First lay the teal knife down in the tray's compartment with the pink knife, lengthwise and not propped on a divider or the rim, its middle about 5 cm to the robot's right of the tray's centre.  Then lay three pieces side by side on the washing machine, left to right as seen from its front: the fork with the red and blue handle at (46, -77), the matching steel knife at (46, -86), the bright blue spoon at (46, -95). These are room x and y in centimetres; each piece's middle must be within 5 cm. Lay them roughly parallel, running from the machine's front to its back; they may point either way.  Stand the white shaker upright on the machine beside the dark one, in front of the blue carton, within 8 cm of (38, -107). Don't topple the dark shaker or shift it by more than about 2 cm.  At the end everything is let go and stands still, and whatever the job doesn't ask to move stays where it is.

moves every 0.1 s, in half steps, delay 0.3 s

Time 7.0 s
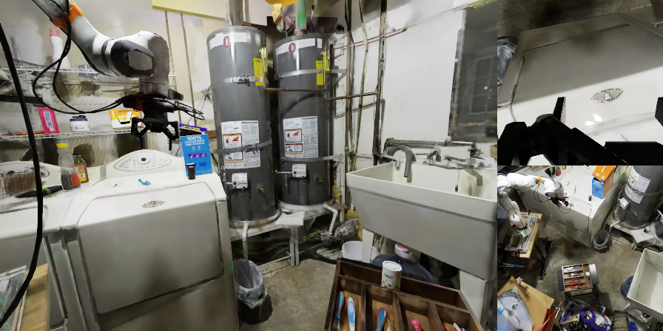C510 R416514429481596520403485479084e390407312

R409536665512460497500
R405536666512462497500
R405538664512462497500
R405540664512464497500
R406542661511466495500
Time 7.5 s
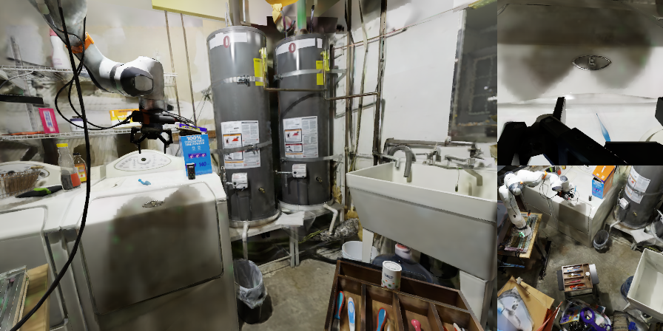C510 R399520455479595521411490455084e392413334

R406546660511466495500
R412544650511470493500
R415540641509472496500
R432534622507478496500
R442528605505482497500
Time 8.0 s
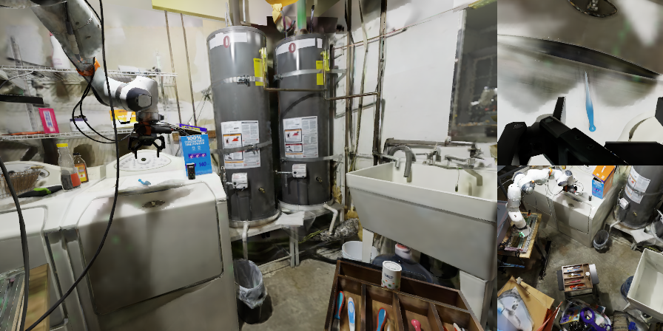C510 R379527480476594522423495437084e391424354

R461520582503486497500
R471512565501488498500
R484506543500492498500
R493500529
R498498517
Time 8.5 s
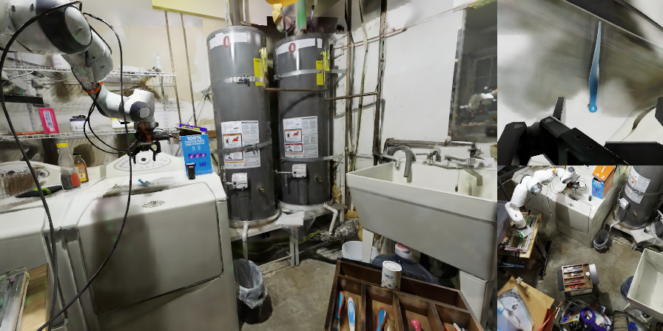C510 R366533498475594524430499429084e388438368

R500496510
R501496506
R501498504
R501500504
hold
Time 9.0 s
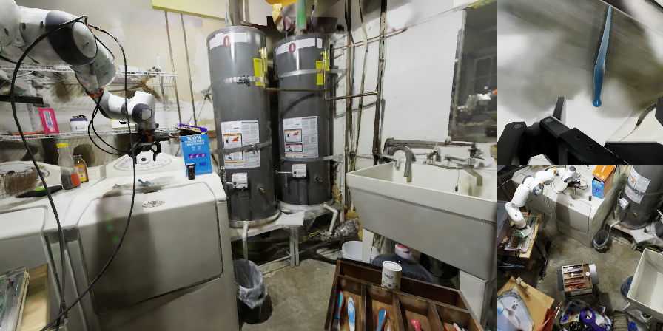C510 R365533502474594524431500427084e387443371

hold
hold
hold
hold
hold
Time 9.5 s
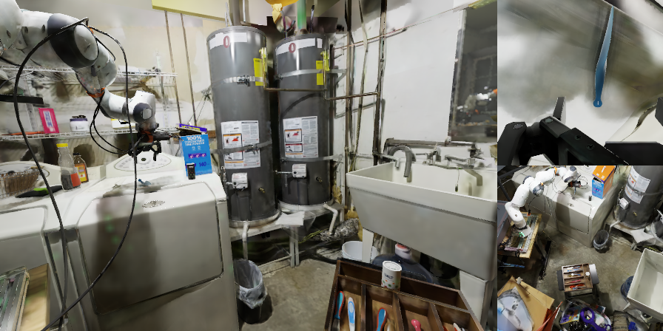C510 R365533503475594523432500427084e387444372

hold
R496514499500500498460
R491530498497502497460
R487556499494502493460
R485574500492506492468
R486586503491508490476
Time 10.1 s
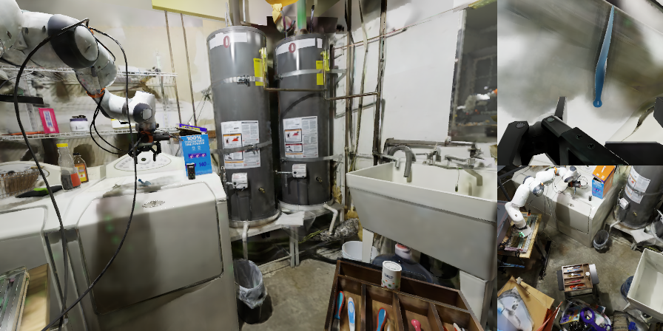C510 R365534503475594522432500426077e387444373

R492590508491510488485
R497580511493508489493
R501568512496508493500
R503552512499506496500
R507540513501506498500
